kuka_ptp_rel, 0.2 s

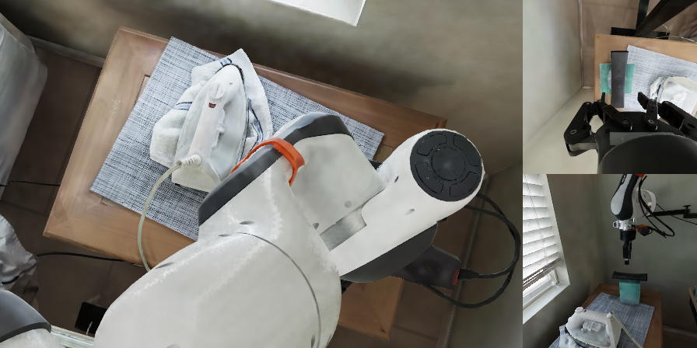R joints 1 6 -34 -143 7 149 -42, 391 -267 236, 0 0 -100, -7 100 0, 74. Camera 240 -131 1142, 17 5 -98, 28 -96 0

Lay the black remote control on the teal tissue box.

END
